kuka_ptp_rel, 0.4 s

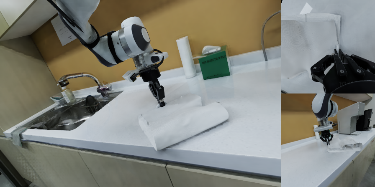R joints 7 42 6 -88 -9 126 60, 674 135 18, -6 -7 -100, 68 72 -9, 9. Camera 159 -190 291, 75 59 -31, 49 -80 -35

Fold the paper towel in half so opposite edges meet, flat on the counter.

PTP_REL {A1 0.70, A2 1.88, A3 0.76, A4 5.80, A5 0.92, A6 -2.46, A7 0.09}
GRIP(0.0)
